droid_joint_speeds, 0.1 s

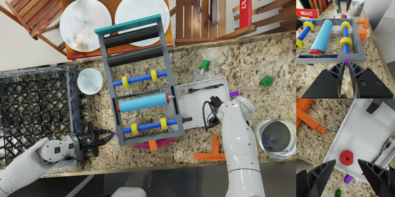R joints -131 52 91 -85 23 -35 45, 431 -405 97, 0 0 -100, 74 67 0, 62. L joints 155 14 -143 -130 -66 27 -28, 314 73 126, 14 -69 -71, -98 -21 1, 15. Camera 476 -204 1101, 0 12 -99, 1 -99 -12

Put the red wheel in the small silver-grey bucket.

[-0.20, -0.02, 0.02, 0.02, -0.11, 0.08, -0.16, 0.31, 0.09, 0.04, 0.07, 0.03, 0.07, -0.10, 0.07, 1.00]
